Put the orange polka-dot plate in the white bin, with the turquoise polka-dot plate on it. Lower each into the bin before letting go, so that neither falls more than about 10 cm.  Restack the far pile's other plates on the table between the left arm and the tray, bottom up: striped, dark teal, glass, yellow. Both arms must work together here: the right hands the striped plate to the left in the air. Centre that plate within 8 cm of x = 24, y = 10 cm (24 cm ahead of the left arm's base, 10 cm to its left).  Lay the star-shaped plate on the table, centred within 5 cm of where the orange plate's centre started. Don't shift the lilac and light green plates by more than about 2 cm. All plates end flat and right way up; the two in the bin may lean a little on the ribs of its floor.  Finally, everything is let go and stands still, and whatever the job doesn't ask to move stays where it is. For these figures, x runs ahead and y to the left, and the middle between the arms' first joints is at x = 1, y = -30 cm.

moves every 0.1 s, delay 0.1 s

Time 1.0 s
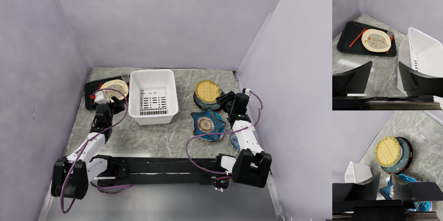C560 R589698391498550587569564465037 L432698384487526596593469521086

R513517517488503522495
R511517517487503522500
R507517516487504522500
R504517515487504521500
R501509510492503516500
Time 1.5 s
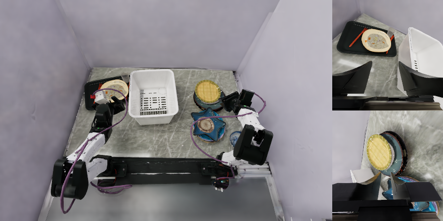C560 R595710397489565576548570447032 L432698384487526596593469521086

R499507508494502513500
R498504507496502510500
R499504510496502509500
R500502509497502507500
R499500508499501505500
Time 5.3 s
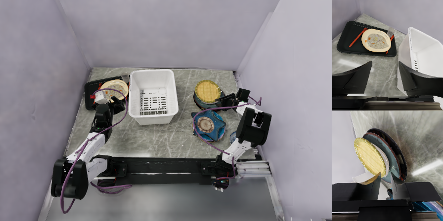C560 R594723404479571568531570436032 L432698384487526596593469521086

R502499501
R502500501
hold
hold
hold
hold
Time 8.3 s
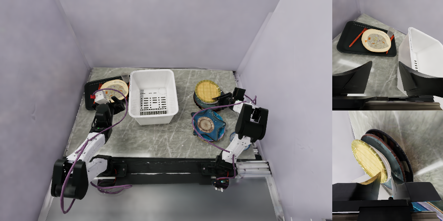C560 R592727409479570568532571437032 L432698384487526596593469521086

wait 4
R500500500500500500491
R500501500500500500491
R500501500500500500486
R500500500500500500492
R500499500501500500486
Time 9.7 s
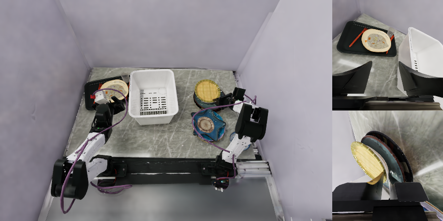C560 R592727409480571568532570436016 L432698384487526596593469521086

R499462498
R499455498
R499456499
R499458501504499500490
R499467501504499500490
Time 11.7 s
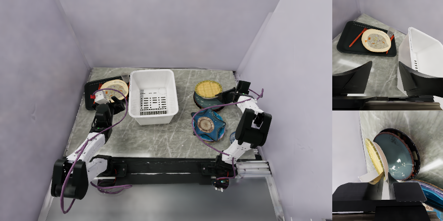C560 R592713408480571567532569435013 L432698384487526596593469521086

hold
hold
hold
hold
R500502500
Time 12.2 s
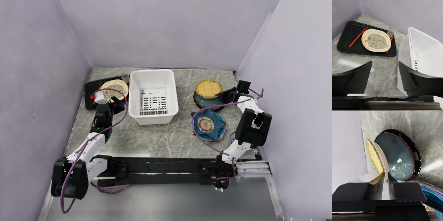C560 R592712409480571568532570436013 L432698384487526596593469521086

R500502500
R497497497500499501490
R495492495
R487479488500497501490
R479467480501496502490
R469452468502494502490
R462443461502492503490
R458447452501490505490
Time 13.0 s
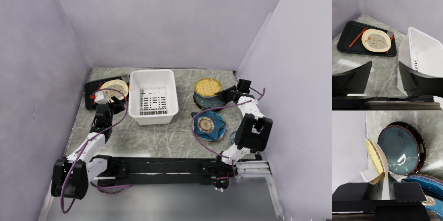C560 R587703405478568570534573440013 L432698384487526596593469521086

R457456446498490506490
R461471447496490507490
R465481450494491506490
R468488453494492506490
R477499464492494505490
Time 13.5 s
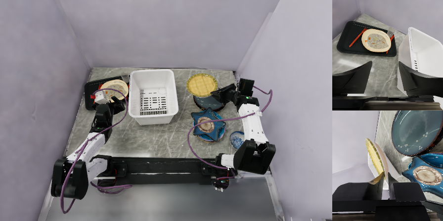C560 R573682390466561572539579452013 L432698384487526596593469521086

R477501464493494505490
R476503462493493506490
R472502458494492506490
R476504463494493506490
R473505463493493506490
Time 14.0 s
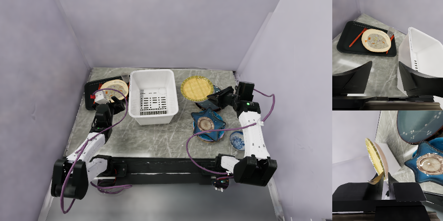C560 R565675379458557570541581458013 L432698384487526596593469521086

R472508463493492506490
R469510460492492506490
R475512466492493505490
R475511467492494505490
R473513469492494505490
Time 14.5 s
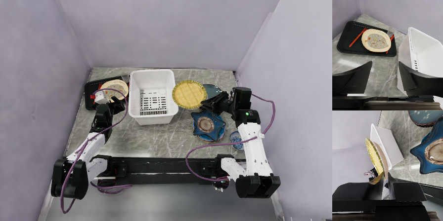C560 R554671367448553567542584466013 L432698384487526596593469521086

R468515466492494505490
R475516473492496503490
R478517477493499502490
R479519480493501501490
R474523479493502501490
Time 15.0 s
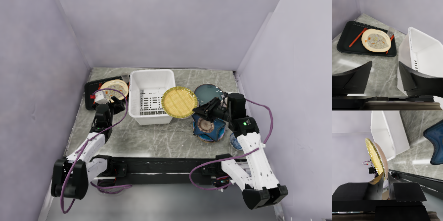C560 R541669355436549559541587472013 L432698384487526596593469521086

R480519485494502500490
R481517489496505500490
R481517492498508500490
R476521488499508500490
R482519491498507500490
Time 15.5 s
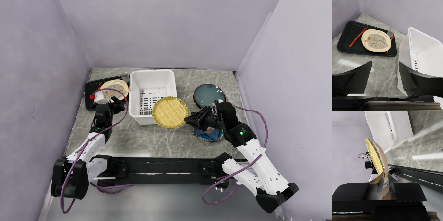C560 R530673342431551551543586473013 L432698384487526596593469521086

R485518495499510500490
R486518498501513500490
R482522492502513500490
R485519494501511500490
R488520499502513501490
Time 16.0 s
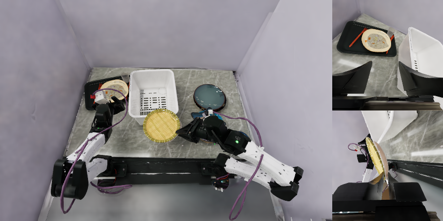C560 R520679329428553545546585474013 L432698384487526596593469521086

R489521503503516501490
R486527497504515501490
R489522498503513501490
R490525504503514502490
R490527510504516503490
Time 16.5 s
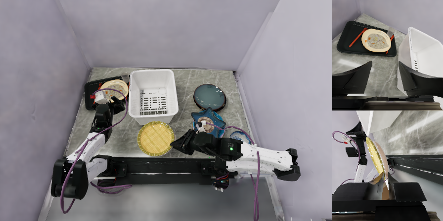C560 R515687318427554543547584474013 L432698384487526596593469521086

R487535507505516503490
R490529507505513501490
R489529511505513502490
R488528518505514504490
R485534520506515505490
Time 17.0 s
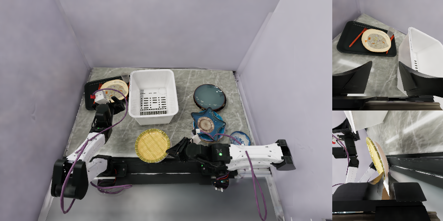C560 R510700314430556544549583472013 L432698384487526596593469521086

R489527517506513504490
R488527518506511504490
R487525522506511506490
R483528525506511507490
R490523524506511505490
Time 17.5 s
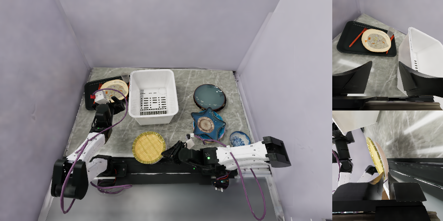C560 R504713314431556546548583471013 L432698384487526596593469521086

R493519524506510504490
R494512522506509506490
R493513521506509506490
R498518519506508503490
R502515517506507501490
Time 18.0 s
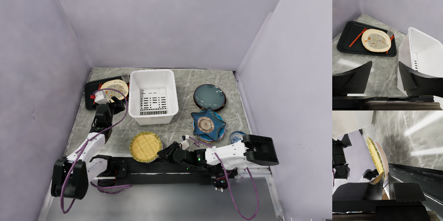C560 R499722317431554548545584469013 L432698384487526596593469521086

R504510517506507502490
R505508516506507502490
R507510515506507501490
R509514515505507500490
R510513515505507499490
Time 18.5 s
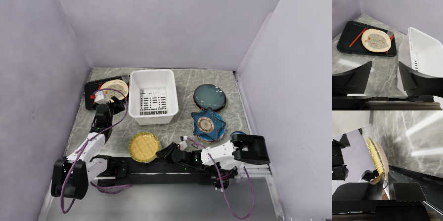C560 R497726318430552548543585470013 L432698384487526596593469521086

R510512515505507499490
R510510514505507499490
R510508514505507499490
R511507514505507499490
R512507514505507498490
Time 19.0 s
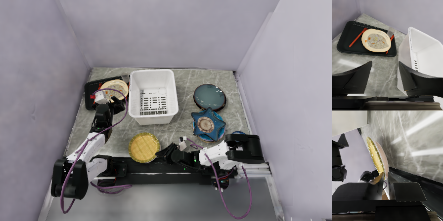C560 R497728318429552548542585470013 L432698384487526596593469521086

R513507514505507498490
R513508514505507498490
R513508514505507497490
R512507513505507497490
R509503513505507498490
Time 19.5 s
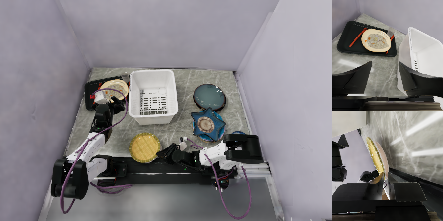C560 R498729318430552549542586470013 L432698384487526596593469521086

R507501511504506499490
R505501508503505499490
R503500505502503499490
R501500502
hold
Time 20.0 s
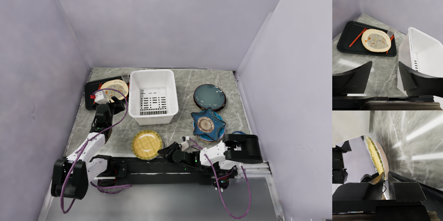C560 R500729322433550555542586472013 L432698384487526596593469521086

hold
R499501498
R499501498
R499501498
R499501498
R499501498
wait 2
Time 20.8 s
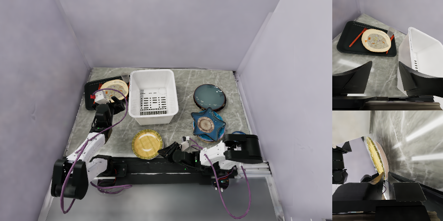C560 R500729322434550555542586472013 L432698384487526596593469521086

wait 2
R499500500
R499499500499500500509
R499498500
R498497499499499500514
R500498499499499500510
R503500498499499499513
R505502498499499498505
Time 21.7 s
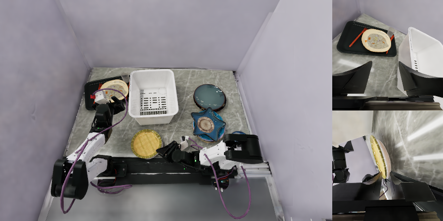C560 R498727322433549556540587472025 L432698384487526596593469521086

R508502497499499497500
R511502495499499496500
R516501493499499496500
R520502491499500495500
R527503492499500492500
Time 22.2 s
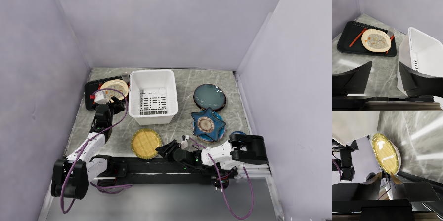C560 R498721322430544556534590472029 L432698384487526596593469521086

R534505494499500489500
R543502506499501486500
R548501515499502484500
R550509524499502482500
R547517527499501479500
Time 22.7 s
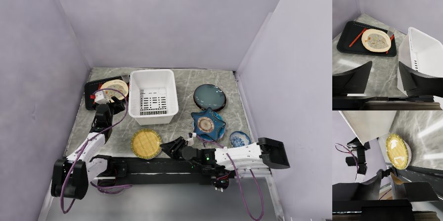C560 R505707324428537559525593472029 L432698384487526596593469521086

R543523524498498478500
R530528509497494480500
R528528507496493482500
R528527508495492484500
R534521516495494485500
